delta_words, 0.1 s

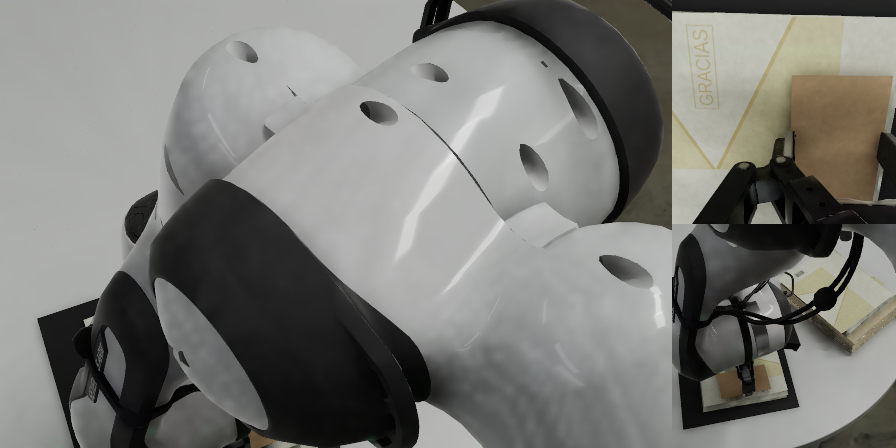R -109 1003 422, 3 100 -5, 39 -6 -92, 62. Camera 1032, 0 84 55, 100 0 0

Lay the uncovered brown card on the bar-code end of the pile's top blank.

R left 5 up 1 away 7 tipaway 1 cw 1 tipleft 1 close 14
